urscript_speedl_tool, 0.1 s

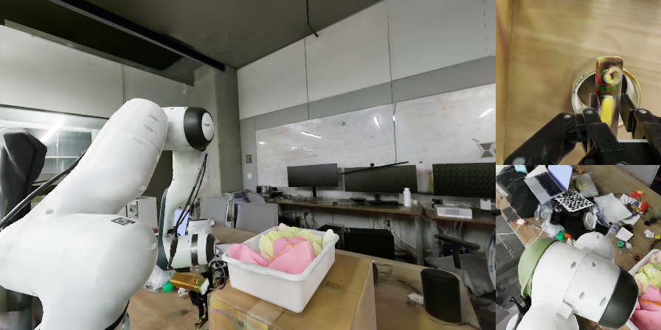R -184 524 745, 0 100 -3, -90 1 44, 24. Camera 616, 0 -1 100, 100 6 0

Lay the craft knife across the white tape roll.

speedl(in_tool([0.003, -0.003, 0.029, 0.00, 0.00, 0.00]), a=5)
rq_move(253)
